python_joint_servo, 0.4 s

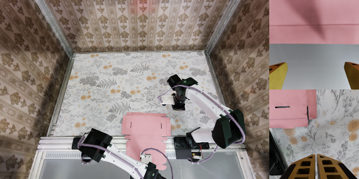R joints 26 76 58 -73 0 -60, 185 -218 120, -2 -1 -100, 100 -8 -2, 0. L joints -117 117 83 -59 0 -114, -167 -21 34, 1 5 -100, -5 -100 -5, 86. Camera -169 0 946, 50 3 -86, 0 -100 -3
right.servo_j([0.453, 1.319, 1.006, -1.266, -0.004, -1.054])
right.gripper.move(0.000)
left.servo_j([-2.040, 2.039, 1.457, -1.035, 0.001, -1.986])
left.gripper.move(0.086)

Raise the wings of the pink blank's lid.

left.servo_j([-2.012, 2.051, 1.417, -0.952, -0.002, -1.967])
left.gripper.move(0.085)
